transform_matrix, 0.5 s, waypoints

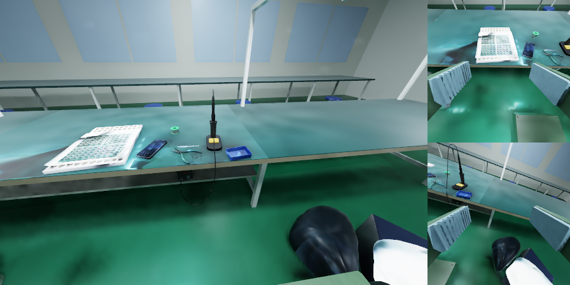R 260 -473 271, 93 0 -36, 11 -95 28, 86. L 416 469 266, 78 1 -63, 1 -100 0, 86. Base. Head -6 30. Camera 129 -7 387, 85 -10 -52, -12 -99 0
right matrix: 0.346 0.109 0.932 0.260 0.303 -0.953 -0.001 -0.473 0.888 0.282 -0.362 0.271; gripper: 0.086
left matrix: 0.628 0.010 0.778 0.416 0.007 -1.000 0.006 0.469 0.778 0.002 -0.628 0.266; gripper: 0.086
base: 0.000 0.000 0.000
head: -0.101 0.523

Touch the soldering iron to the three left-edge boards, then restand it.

right matrix: 0.346 0.109 0.932 0.260 0.302 -0.953 0.000 -0.473 0.888 0.281 -0.363 0.271
left matrix: 0.628 0.009 0.778 0.416 0.006 -1.000 0.007 0.469 0.778 0.000 -0.628 0.266; gripper: 0.085
base: 0.020 0.015 0.005
